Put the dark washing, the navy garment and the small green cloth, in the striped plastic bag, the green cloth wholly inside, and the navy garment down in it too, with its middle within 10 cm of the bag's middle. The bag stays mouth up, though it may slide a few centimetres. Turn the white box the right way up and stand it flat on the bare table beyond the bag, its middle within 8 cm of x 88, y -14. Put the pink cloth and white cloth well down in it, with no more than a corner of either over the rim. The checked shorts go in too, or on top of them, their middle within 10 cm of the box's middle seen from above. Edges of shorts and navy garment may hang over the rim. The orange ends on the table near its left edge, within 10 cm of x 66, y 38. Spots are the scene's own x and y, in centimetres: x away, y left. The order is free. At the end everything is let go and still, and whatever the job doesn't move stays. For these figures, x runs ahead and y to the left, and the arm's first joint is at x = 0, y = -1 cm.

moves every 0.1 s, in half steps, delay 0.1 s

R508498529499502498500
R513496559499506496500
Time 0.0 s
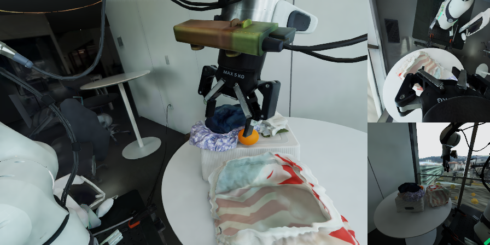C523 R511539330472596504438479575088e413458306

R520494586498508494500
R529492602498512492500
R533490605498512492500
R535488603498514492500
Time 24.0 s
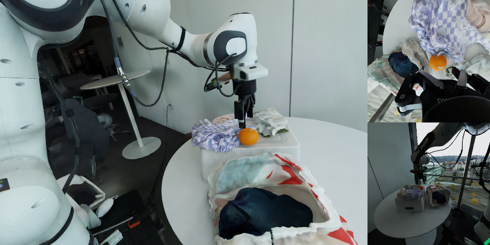C523 R541576399498600499556502583088e445470339

R510552516
R510546516
R510540516
R512536513
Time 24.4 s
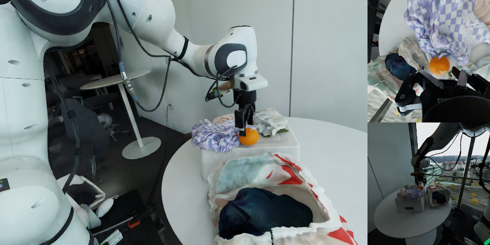C523 R541583399498600499556502583088e447472341

R512532513
R512532513
R512526513
R512526513
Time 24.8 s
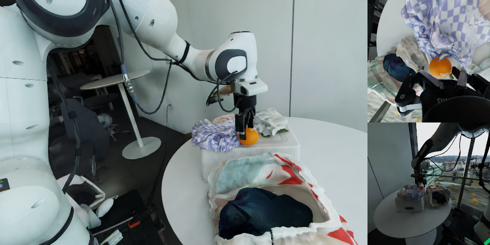C523 R541586399499600499556502583088e447473342

R512528513
R510524514
R510520514501498498460
R510516514501498498460
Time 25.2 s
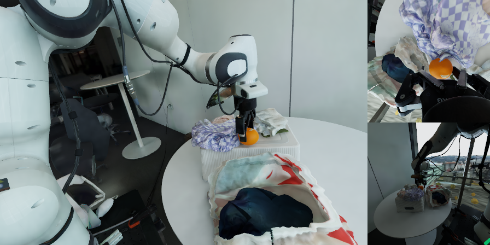C523 R541588399499600499556502583087e448473342

R510514514501498498460
R512514513501498498460
R512514513501500498460
R512514513501500498460
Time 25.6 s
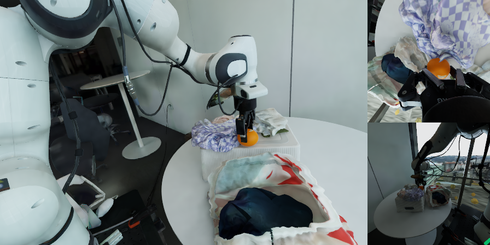C523 R541588399499600499556502583072e448473342

R512514513501500498460
R509514512
R509514512
R509514510
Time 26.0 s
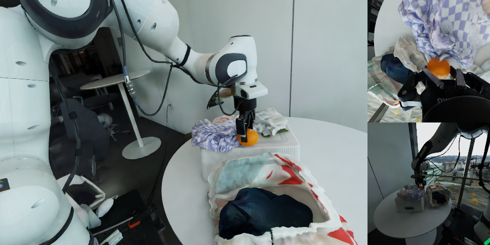C523 R542588399499600499556501583072e448473342

R509514510
R509514510
R509514510
R509514510
R509514510
R509514510
R509514510
R509514510
R509514510
R521472501
R533428493
R533392502
R527366508
R499388529499504502490
R476422550499506502490
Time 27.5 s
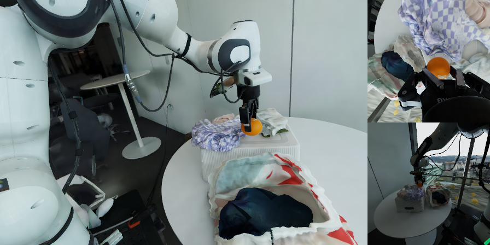C523 R546577402501600501556498583072e448473342

R459458566497510503490
R450480577495512503490
R449488581495512503490
R454490578494512502490
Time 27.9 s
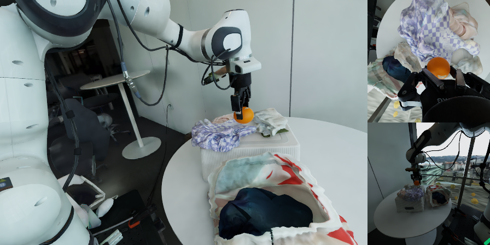C523 R541570413501600503557497582072e445472343

R460490577494512502490
R462490576494512502490
R464490576494514502490
R464490577494514502490
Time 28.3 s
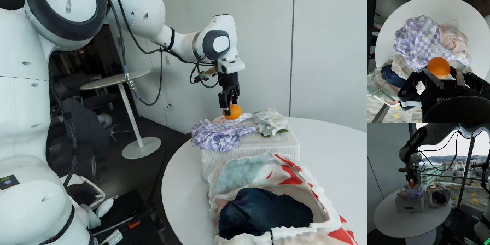C523 R533570426500600503559497580072e444474347

R464490577494514502490
R464490577494512500490
R465490579494512500490
R465490579494512500490
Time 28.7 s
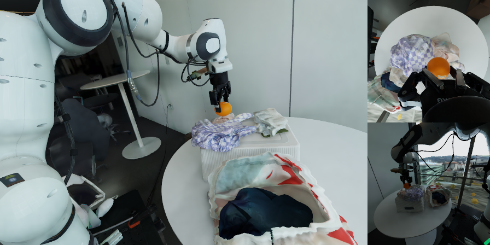C523 R527571439500600504562497578072e444477352

R465488579494514500490
R467488579494514500490
R467488581494514500490
R467490581494514500490
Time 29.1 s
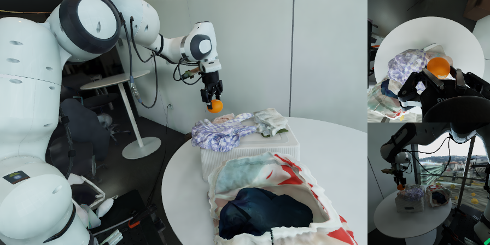C523 R520571452500600504565497576072e443480358

R468490583494514500490
R468490583494512500490
R468490583494512500490
R470496584494514500490
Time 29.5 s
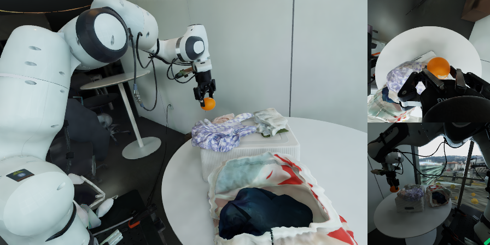C523 R513571465500600504567497574072e443486365

R470502584494514500490
R470506584495514497490
R474528575495514497490
R478546568495512497490
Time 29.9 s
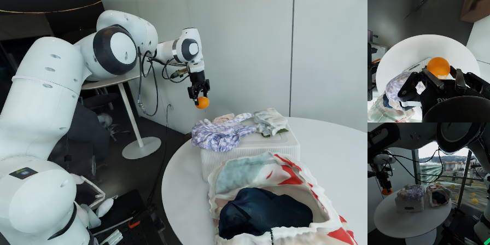C523 R506572478500600504570498571072e443495372

R484558556496512499490
R494570539496510499490
R500576523496508499490
R504580515498508499490
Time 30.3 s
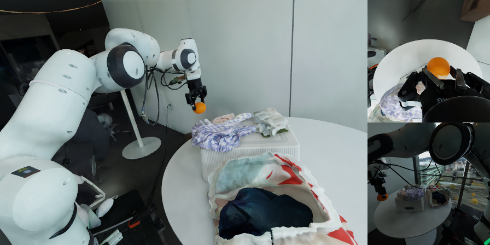C523 R503583485500600502571499570072e444505378

R507580513499508498490
R507582511501508498490
R504582509501506498490
R503584505501506498490
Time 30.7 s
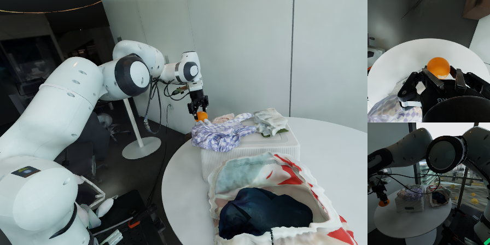C523 R503597486500600501572499570072e445511381

R501584502500506500490
R501584502500506500490
R501580502
R501572504
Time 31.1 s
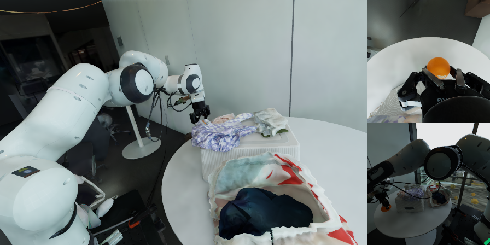C523 R503612486500600501572499569072e446517383

R501558504
R502544506
R504532507
R504518509
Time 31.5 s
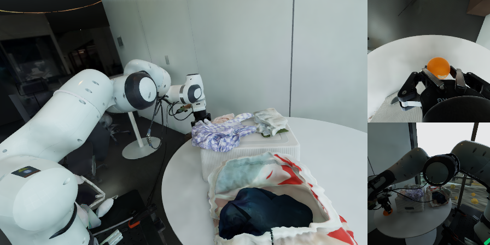C523 R503623486500600501572500569072e446522384

R504512509
R505508511
R505508511
R505508511
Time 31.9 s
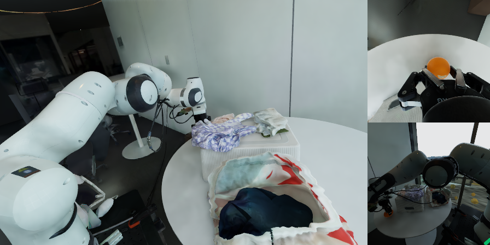C523 R503627485500600501572500569072e446525384

R505510511
R504506509
R506508509
R504510509
R504510509501506498516
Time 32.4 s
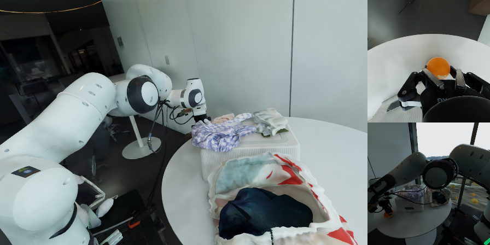C523 R503628486500600501572500569072e446526385

R506510509501506498516
R504510509501506498516
R504508509501506498511
R504500509
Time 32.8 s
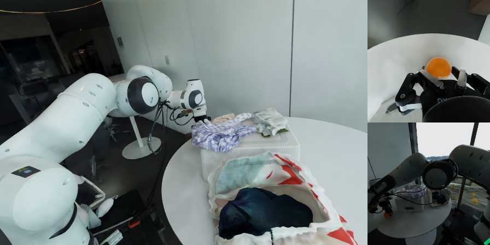C523 R503630486500600501572499569087e446526385

R504492509
R503490505
R502492501
R501498498
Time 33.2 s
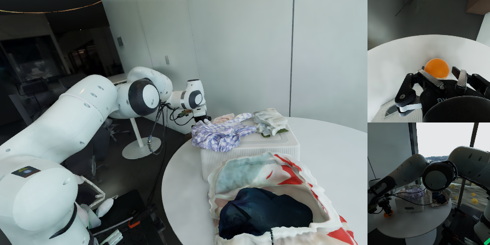C523 R503630487501600502574498568088e446528385

R500500494
R500502494
R500500494
R500500494
R498500494
R499498496
R497498497
R499454498
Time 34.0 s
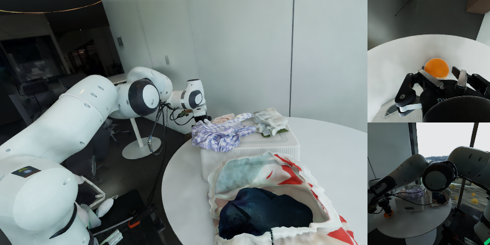C523 R503630487501600502574498567088e446528385

R499408498
R499368498
R497340495
R494334491
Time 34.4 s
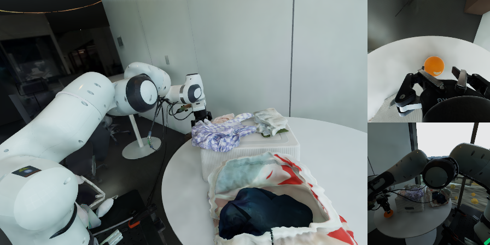C523 R504619488502600502574497567088e446523384

R493338487
R492346486
R492352486
R500356477
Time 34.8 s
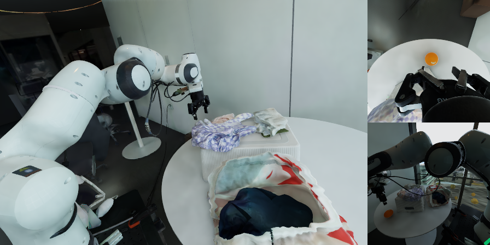C523 R504595488501600502574498567088e445513382

R507358469
R515380455498486501500
R520400443499472502500
R529426428499456502500
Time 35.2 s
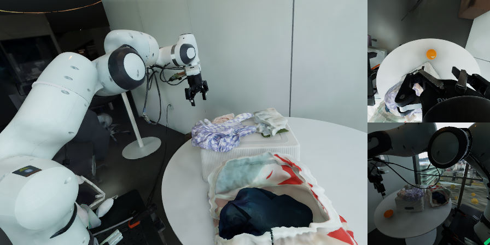C523 R505574485502600502573498569088e444505379

R534444415499448502500
R535460402498446501500
R531466397498444501500
R527468398500444500500
